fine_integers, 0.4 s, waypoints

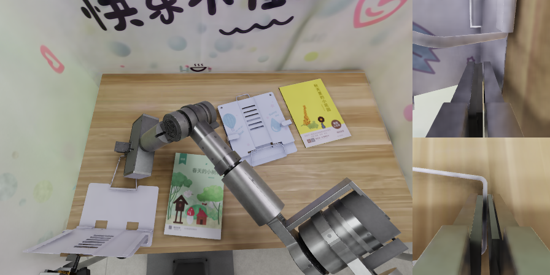R 505 158 25, 5 56 -83, 100 -8 0, 3. L 272 267 14, 95 -7 -31, -31 2 -95, 0. Camera 331 -49 640, 35 -5 -94, -4 -100 4
50506,15827,2457,-19660,-18123,-6106,262,27188,26662,1376,-13913,15030,-10923,0

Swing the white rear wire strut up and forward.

49543,15585,5090,-19667,-18050,-5975,0,27195,26661,1379,-13914,15029,-10925,0
